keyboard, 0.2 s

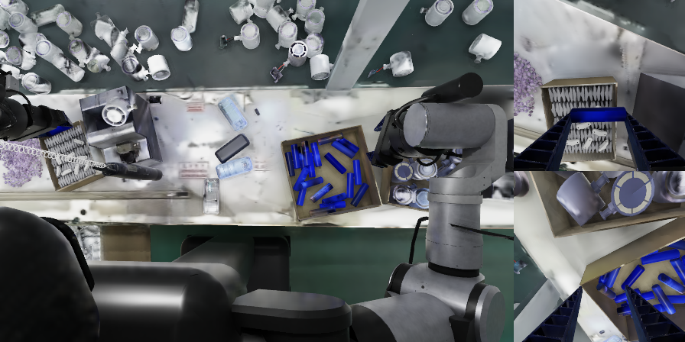R 238 740 142, -3 99 10, -30 8 -95, 59. L -567 741 187, -6 99 16, 93 0 36, 68. Camera 855, -6 99 10, 100 6 0

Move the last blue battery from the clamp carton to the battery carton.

R> a75 r22 w43 i7 q15 j1 L> x41
